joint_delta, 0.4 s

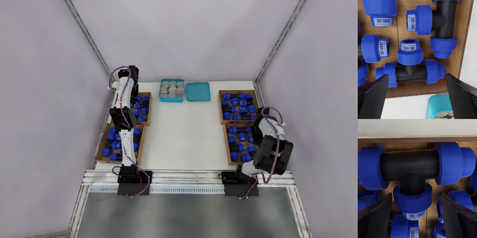R joints -21 85 51 -49 25 67, 223 -431 53, -3 -43 -90, -100 -1 4, 64. L joints 0 140 147 -90 -26 -92, 492 349 137, 11 44 -89, 99 3 14, 75. Camera -159 -4 981, 49 5 -87, 1 -100 -5

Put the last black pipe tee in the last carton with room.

R502462658312493504512 L500500500500500500501
